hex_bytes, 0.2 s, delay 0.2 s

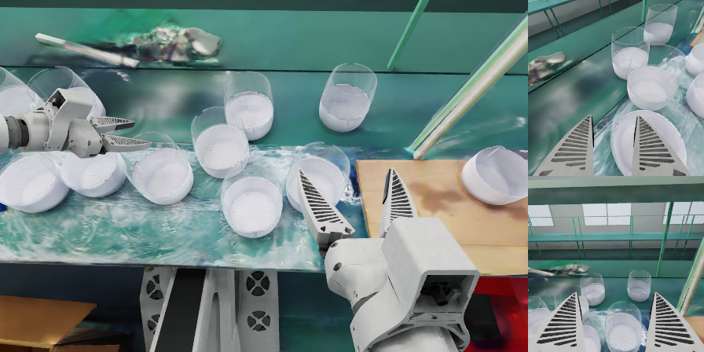R 115 333 172, -1 35 94, 100 2 1, 119. L -336 561 417, 46 72 51, 66 10 -74, 71. Base. Camera 747, -1 89 46, 100 1 0

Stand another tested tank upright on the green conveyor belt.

80080080080080080002B8B28AB75D7D67FA80A66A800800800
